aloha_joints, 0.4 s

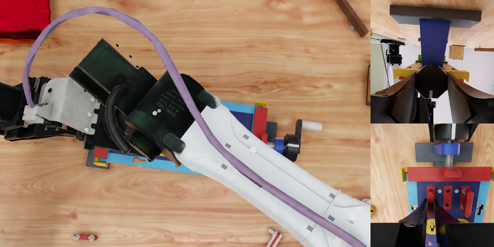R joints 52 122 113 -55 -15 -27, 278 99 139, 5 50 -87, 99 -13 -1, 9. L joints 5 114 77 -68 43 -72, 317 192 99, -14 -69 -71, 99 -14 -6, 45. Camera 148 -1 755, 24 0 -97, 0 -100 0
[0.087, 1.989, 1.351, -1.195, 0.752, -1.255, 0.50, 0.905, 2.138, 1.969, -0.961, -0.266, -0.471, 0.10]

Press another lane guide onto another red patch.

[0.087, 1.989, 1.351, -1.195, 0.752, -1.255, 0.00, 0.898, 2.152, 2.002, -0.991, -0.281, -0.472, 0.27]
